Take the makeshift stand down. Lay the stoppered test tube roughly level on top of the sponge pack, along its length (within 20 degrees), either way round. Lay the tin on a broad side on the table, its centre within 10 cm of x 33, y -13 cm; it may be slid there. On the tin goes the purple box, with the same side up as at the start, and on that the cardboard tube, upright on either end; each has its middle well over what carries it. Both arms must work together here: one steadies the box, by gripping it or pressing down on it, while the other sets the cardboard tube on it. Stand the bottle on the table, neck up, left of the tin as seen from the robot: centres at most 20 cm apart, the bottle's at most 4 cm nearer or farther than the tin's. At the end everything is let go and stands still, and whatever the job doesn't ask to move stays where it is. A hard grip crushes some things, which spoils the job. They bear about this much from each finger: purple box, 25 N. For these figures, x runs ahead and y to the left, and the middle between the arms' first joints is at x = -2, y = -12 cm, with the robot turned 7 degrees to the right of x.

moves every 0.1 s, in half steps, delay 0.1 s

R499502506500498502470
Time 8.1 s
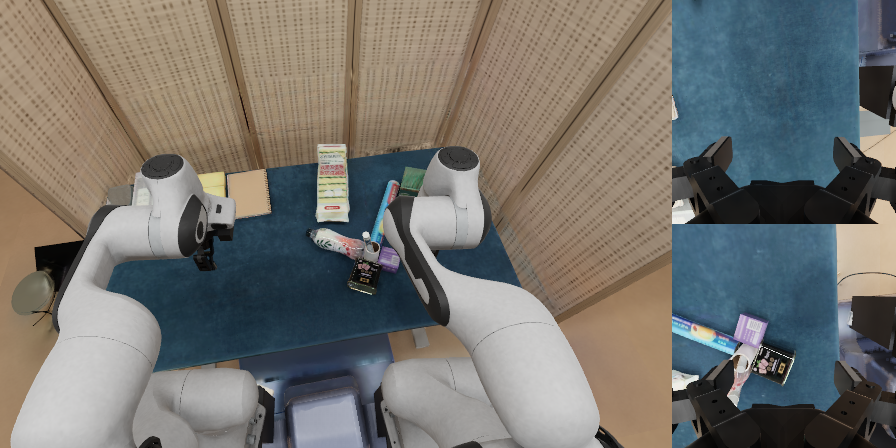C559 R557704359501600504505504400085e559623238 L429705353500600502505502400085e436622233

R496504513497496506470
R493512531494490513473
R488516547491486519482
R486520560488482524490
R483520564485480526500
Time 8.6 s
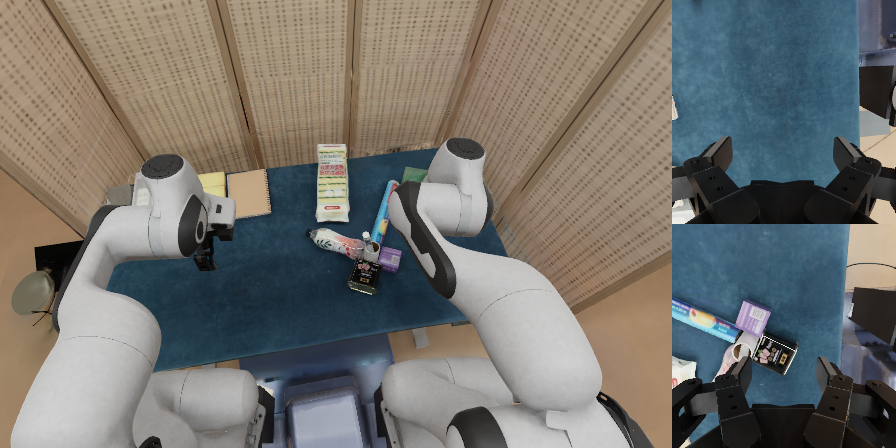C559 R555707365491600498513500401055e561619248 L429705353500600502505502400085e436622233

R484520566485480528500
R484520566485480526500
R484520566487480526500
R483520566487480526500
R484520566485480528500
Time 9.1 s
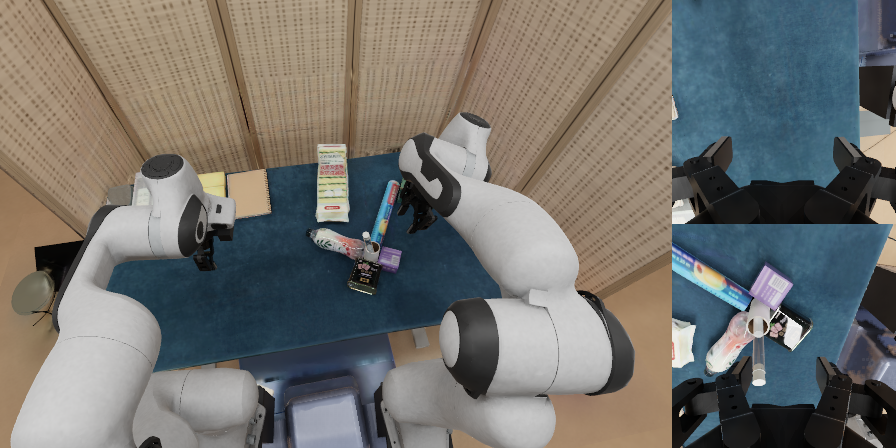C559 R551713381470594483532493406055e562615278 L429705353500600502505502400085e436622233

R485520564485480528500
R482526556485478526500
R478532543487478526500
R473544516487480526500
R472550499488484522500
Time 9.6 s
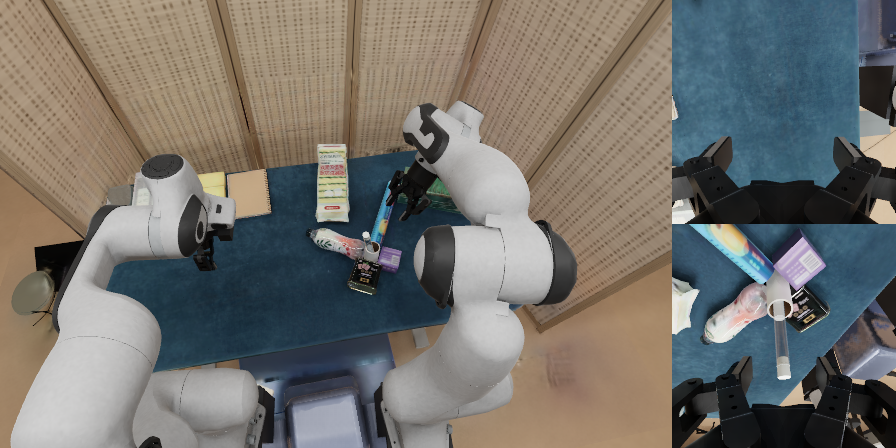C559 R545721394454581464552492415055e559621307 L429705353500600502505502400085e436622233

R477542490491488515500
R481530493494492511500
R486520489496494511500
R488524488496494510500
R490524490497496506500
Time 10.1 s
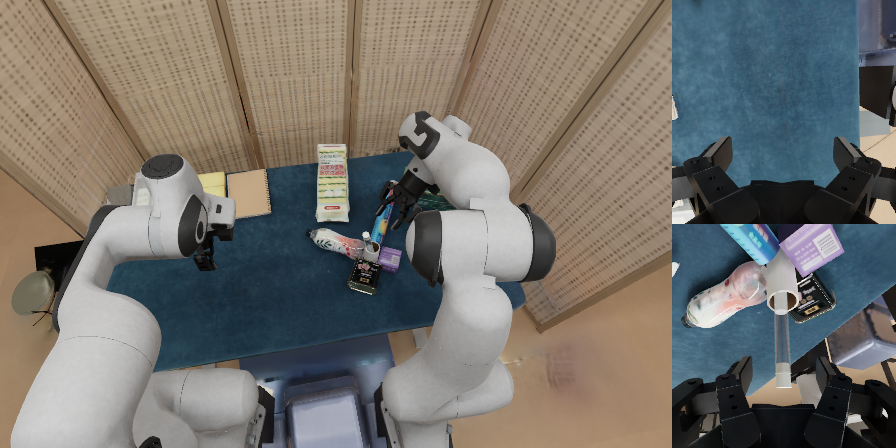C559 R540731391448572454561493421055e558626316 L429705353500600502505502400085e436622233

R489516492497496506500
R493512495499496506500
R498508498
R496508499
R494510497498498502500
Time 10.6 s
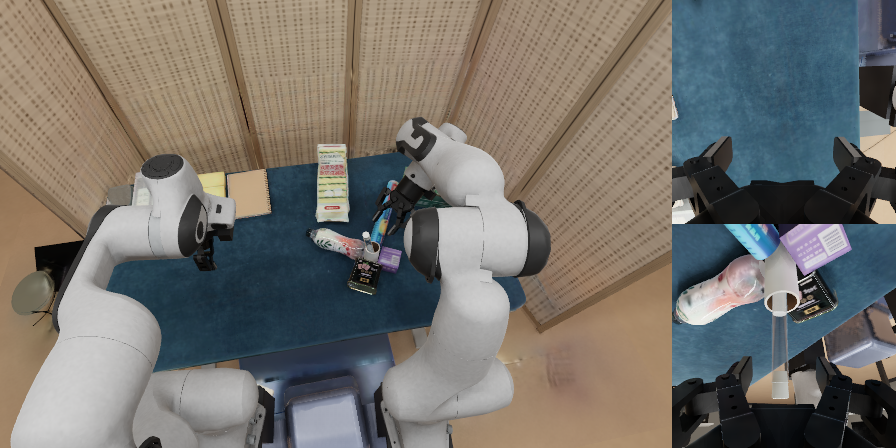C559 R538734389446569451563494423055e558628319 L429705353500600502505502400085e436622233

R493514495497498504500
R495514495497498504500
R498504500
hold
hold
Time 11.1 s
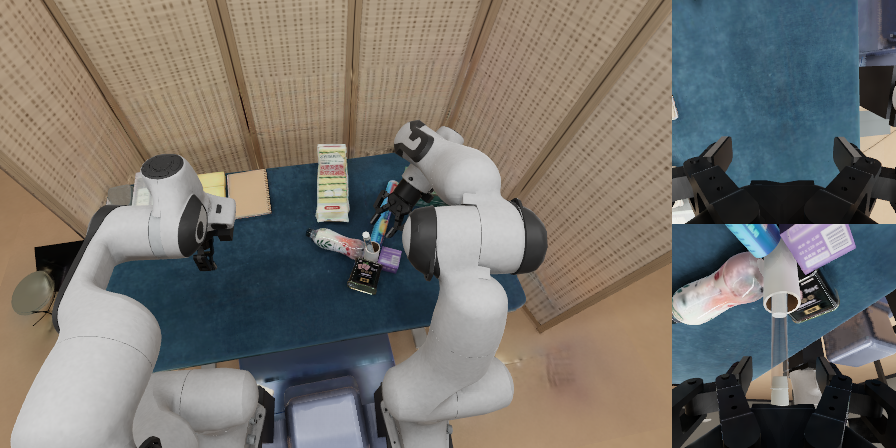C559 R537736388446567450564494424055e558629320 L429705353500600502505502400085e436622233

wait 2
R491510494
R482520489
R474530483
R476530484
R482524487502500502500
R486518487
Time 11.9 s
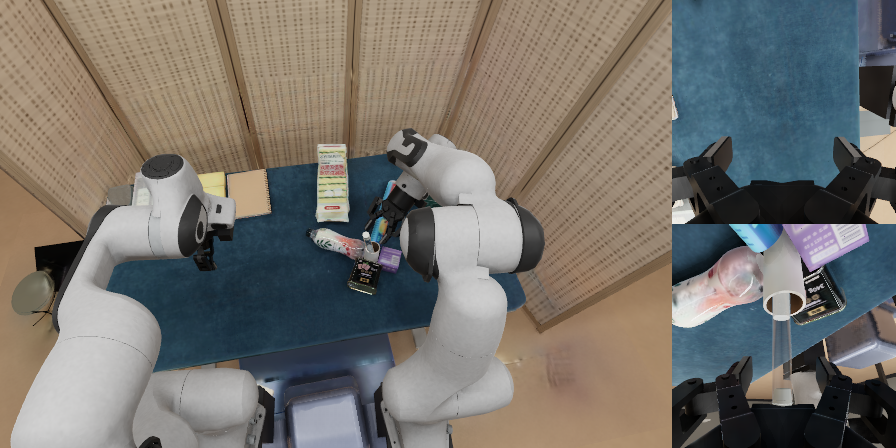C559 R532742385446567449565494424055e557629320 L429705353500600502505502400085e436622233

R490514490
R489512494
R491510494
R491512494
R491512492
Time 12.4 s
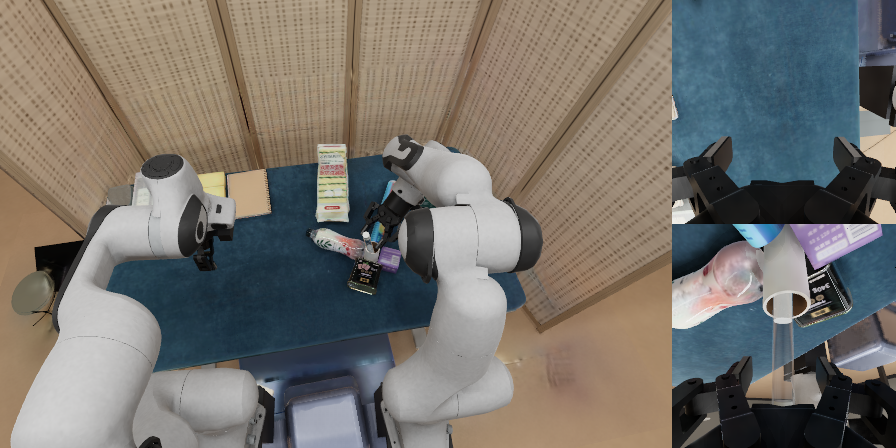C559 R530745383445567449565495424055e556629320 L429705353500600502505502400085e436622233

R491512494
R494508497
hold
hold
hold
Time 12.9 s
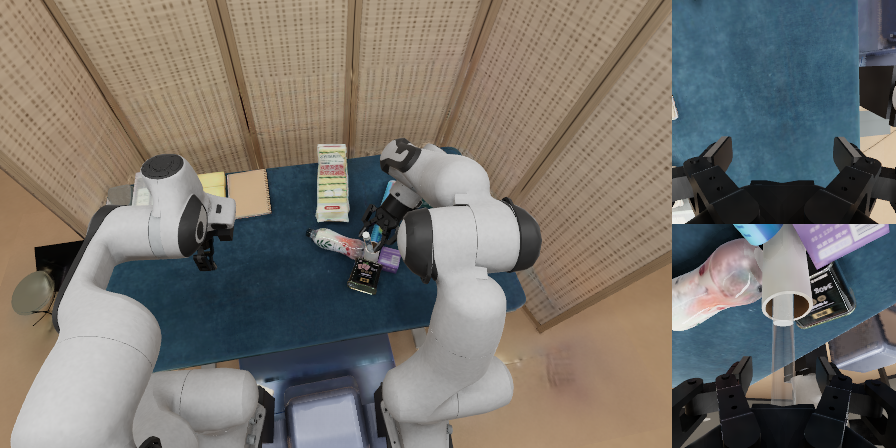C559 R528746382445567449565495424055e556629320 L429705353500600502505502400085e436622233

R500502500500500500460
R500500500500500500460
R500500500500500500460
R500500500500500500460
R500500500500500500465
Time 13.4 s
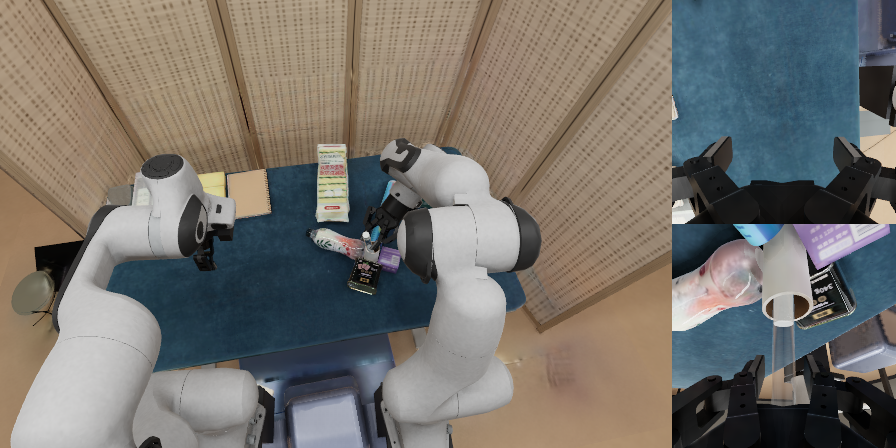C559 R528746382445567450565495424030e555629320 L429705353500600502505502400085e436622233

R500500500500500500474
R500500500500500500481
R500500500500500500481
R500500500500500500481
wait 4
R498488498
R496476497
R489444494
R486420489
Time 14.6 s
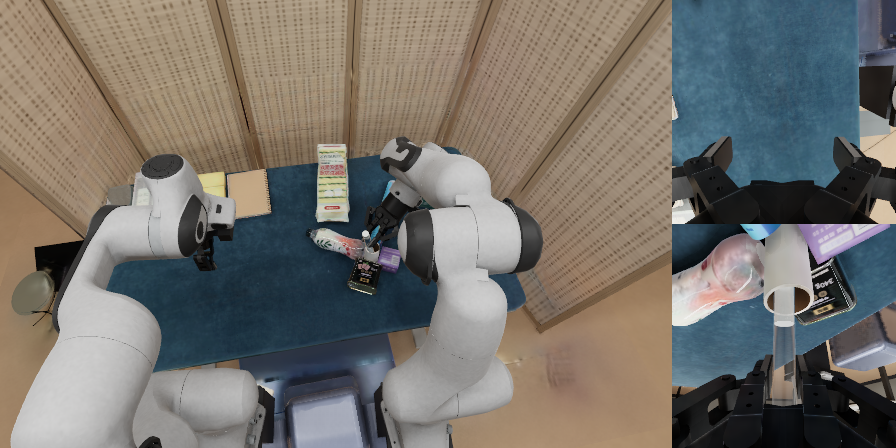C559 R528743382445567450564496424019e556628318 L429705353500600502505502400085e436622233

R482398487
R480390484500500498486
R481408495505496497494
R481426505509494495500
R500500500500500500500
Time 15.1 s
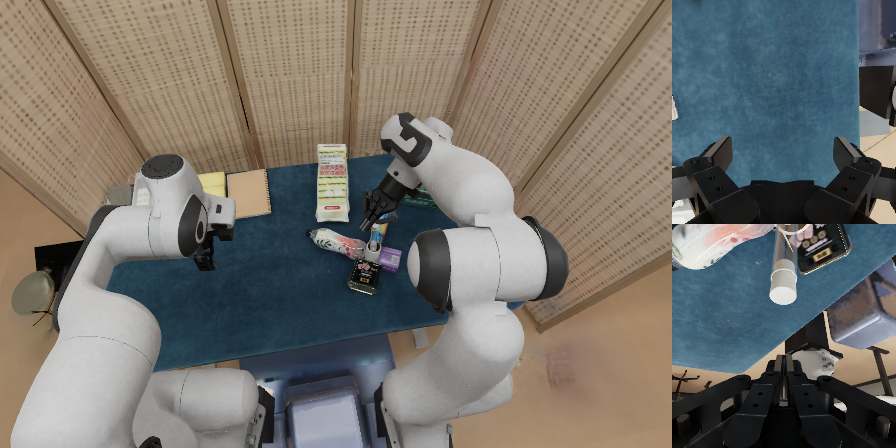C559 R522719380446569451566498425001e557621305 L429705353500600502505502400085e436622233

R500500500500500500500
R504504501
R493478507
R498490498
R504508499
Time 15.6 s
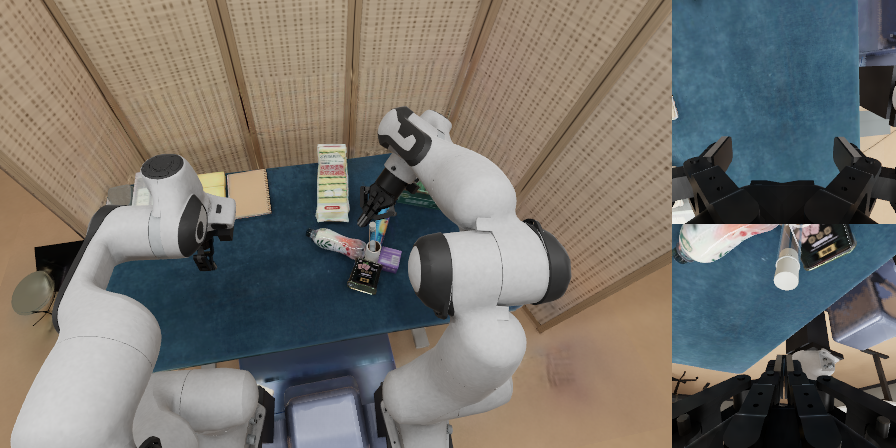C559 R521716381447569452566498425001e557620304 L429705353500600502505502400085e436622233

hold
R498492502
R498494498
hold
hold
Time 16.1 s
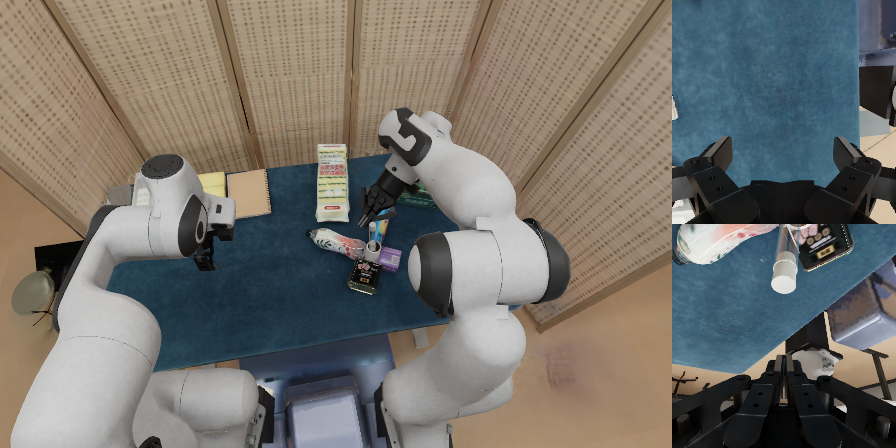C559 R522717380447569451566498425001e557620304 L429705353500600502505502400085e436622233

hold
hold
R511506508498500502540
R520512516495500503540
R539522531491500505540
